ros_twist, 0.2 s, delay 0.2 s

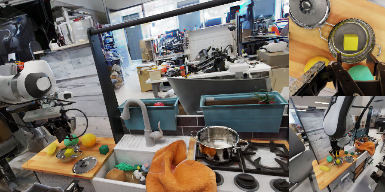R 615 232 86, 1 1 -100, -40 92 0, 47. Camera 188 -399 428, 85 42 -31, 38 -91 -18

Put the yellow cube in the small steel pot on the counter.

twist: {linear: {x: -0.002, y: 0.002, z: -0.007}, angular: {x: 0.00, y: 0.00, z: 0.00}}
gripper: {position: 0.088}
